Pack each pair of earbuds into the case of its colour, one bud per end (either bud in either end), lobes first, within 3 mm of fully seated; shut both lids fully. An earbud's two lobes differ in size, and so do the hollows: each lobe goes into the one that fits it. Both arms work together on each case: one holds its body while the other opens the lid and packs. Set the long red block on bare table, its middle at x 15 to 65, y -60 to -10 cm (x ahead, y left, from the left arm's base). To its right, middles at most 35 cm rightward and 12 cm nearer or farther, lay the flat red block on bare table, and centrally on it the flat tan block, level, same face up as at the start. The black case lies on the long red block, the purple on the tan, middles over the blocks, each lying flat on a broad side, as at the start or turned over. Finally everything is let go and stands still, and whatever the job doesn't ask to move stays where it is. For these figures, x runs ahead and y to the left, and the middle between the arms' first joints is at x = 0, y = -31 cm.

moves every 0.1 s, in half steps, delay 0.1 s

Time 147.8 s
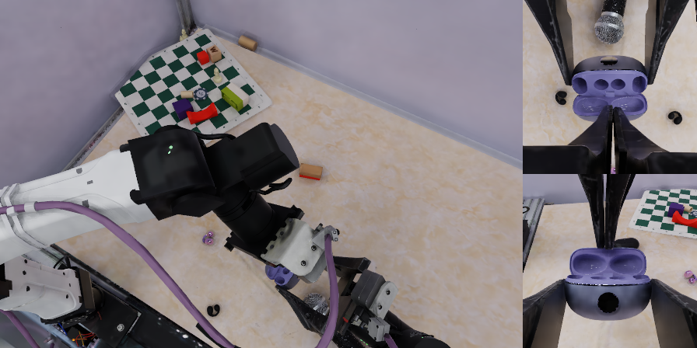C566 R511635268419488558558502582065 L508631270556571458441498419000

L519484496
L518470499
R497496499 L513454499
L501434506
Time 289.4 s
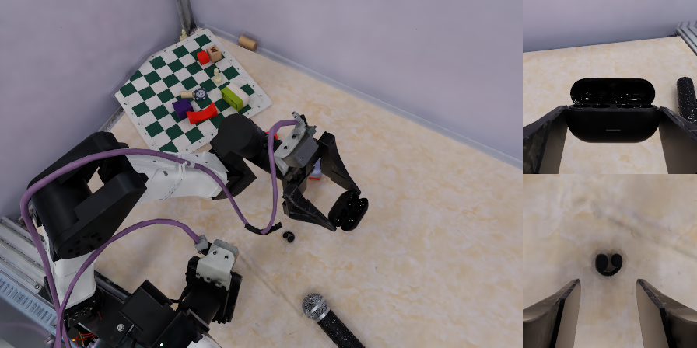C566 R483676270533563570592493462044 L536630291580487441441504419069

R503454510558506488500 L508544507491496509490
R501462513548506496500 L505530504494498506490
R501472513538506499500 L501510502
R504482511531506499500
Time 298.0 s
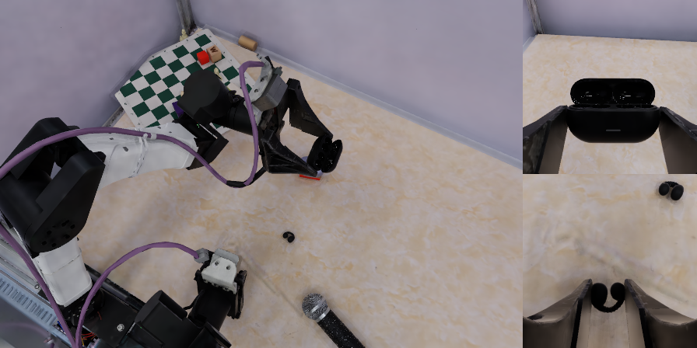C566 R491675275536546581593488466025 L526622314592489461461498408069

R526378538495490507490 L460472559500482500490
R528380530494484506490 L457472558500482500490
R537374530491482505490 L449470565497480502490
R534378532497486506490 L458474556498482501490
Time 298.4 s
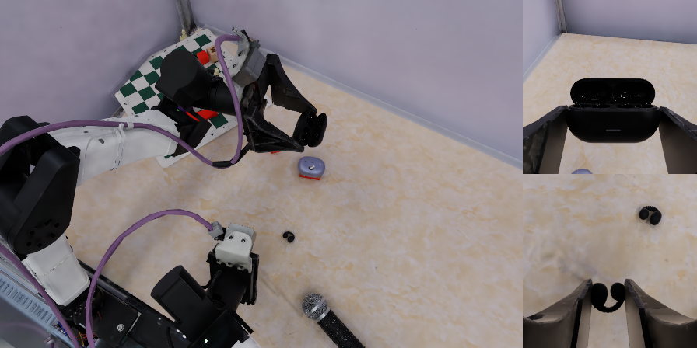C566 R497667279532556577595484472025 L519616323595489470469500405069

R534372529500484509490 L454470553498482501490
R535374522501480506490 L452472550497482502490
R544370517498478505490 L443470557495480503490
R536376519504482507490 L450474551497482502490
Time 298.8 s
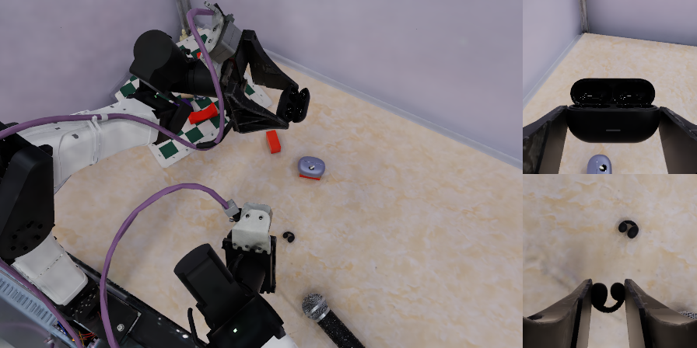C566 R503659281525563573597482482025 L512610331597489478478500402069

R538370515508480507490 L470486533497488502490
R541370507508478507490 L490502515497496502490
R549364502507474505490 L500512509495498503490
R539376508511482508490 L502514508
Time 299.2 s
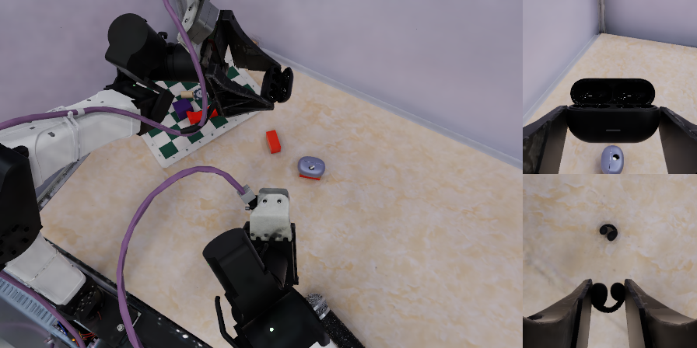C566 R510650281518568571598482493025 L506606335598488484484501401069

R537374505515480506490 L524528489497506502490
R535380497514476504490 L543540471497512502490
R546376493513472502490 L561552457497518502490
R542378497516480505490 L557554463497516502490
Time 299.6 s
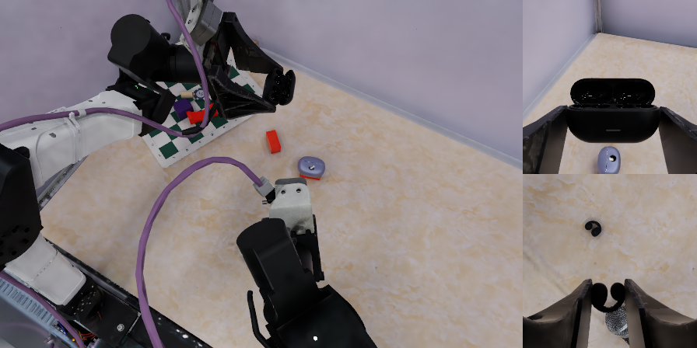C566 R516642280510572569598482505025 L508606333598489482482500402069

R538382499516478505490 L557568466497516502490
R532398500513474502490 L554576465497516502490
R537408500509470500490 L560578455497518502490
R532414500512476500490 L551572460497516502490
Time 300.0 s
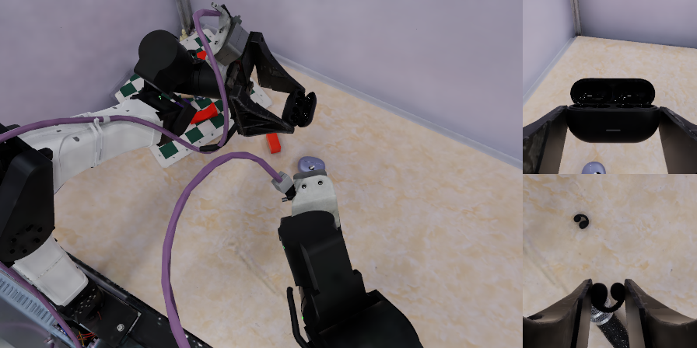C566 R522635279502574567597483516025 L516611326595488473473501404069

R526416502513476499490 L549574452495516503490
R523420503512474500490 L545576450495516503490
R527420508512472500490 L549584440496518505490
R524422510514478501490 L542584449494516506490
